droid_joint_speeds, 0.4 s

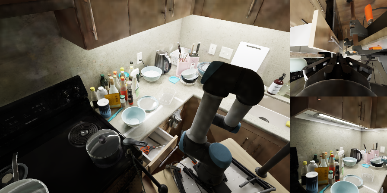R joints -241 -75 146 -99 -70 10, 229 40 -10, -11 89 -44, -99 -12 -1, 1. Camera -192 521 920, 69 -33 -65, -43 -90 0

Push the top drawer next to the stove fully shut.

[-0.22, 0.66, -0.06, -0.30, 0.03, -0.09, 1.00]
